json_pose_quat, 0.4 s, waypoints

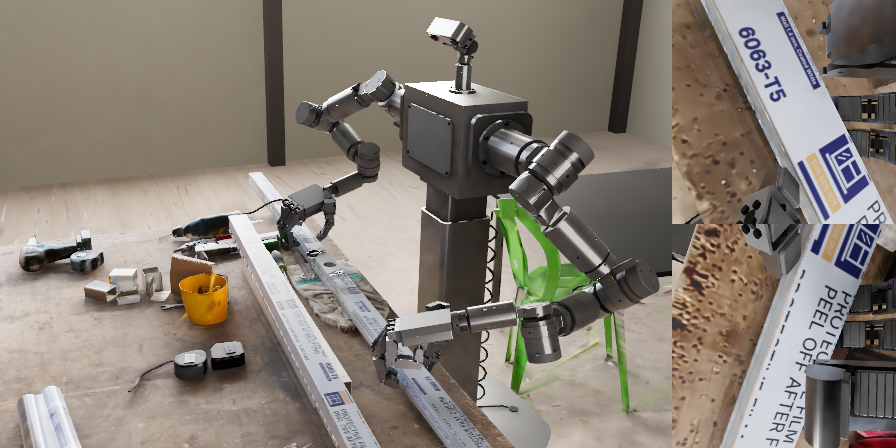R 304 -341 42, -2 6 -100, -96 26 3, 44, tips -59 -63 139, -71 -119 138, -42 -127 131, -6 -90 63. L 333 439 37, -14 -4 -99, 99 2 -14, 47, tips -58 79 131, -65 137 125, -36 147 125, -11 105 32. Camera 943 1678 861, -32 -88 -34, -94 34 0
{"right": {"position": [0.304, -0.341, 0.042], "rotation": [0.012, -0.607, 0.794, 0.030], "gripper": 0.044, "thumb": [-0.059, -0.063, 0.139], "index": [-0.071, -0.119, 0.138], "middle": [-0.042, -0.127, 0.131], "ring": [-0.006, -0.090, 0.063]}, "left": {"position": [0.333, 0.439, 0.037], "rotation": [0.036, -0.699, -0.712, 0.061], "gripper": 0.047, "thumb": [-0.058, 0.079, 0.131], "index": [-0.065, 0.137, 0.125], "middle": [-0.036, 0.147, 0.125], "ring": [-0.011, 0.105, 0.032]}}

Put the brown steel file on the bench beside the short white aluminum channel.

{"right": {"position": [0.300, -0.341, 0.042], "gripper": 0.037}, "left": {"position": [0.328, 0.439, 0.038], "rotation": [0.036, -0.699, -0.712, 0.060], "gripper": 0.038, "thumb": [-0.058, 0.080, 0.131], "middle": [-0.033, 0.139, 0.122]}}
